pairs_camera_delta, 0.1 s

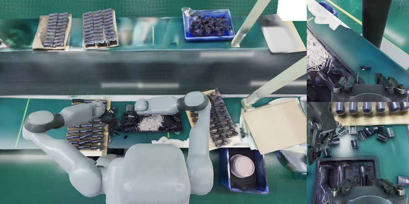R -189 118 1296, -40 31 86, 0 -94 33, 17. L -233 228 1232, 45 66 61, -70 68 -22, 38. Camera 1285, -1 -33 -94

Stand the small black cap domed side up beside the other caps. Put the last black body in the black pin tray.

R: position x=-1 y=+6 z=+10 rotation rx=-0.1 ry=-0.1 rz=+0.1 grip=+14 | L: position x=+0 y=+0 z=+0 rotation rx=+0.0 ry=+0.0 rz=+0.1 grip=+1
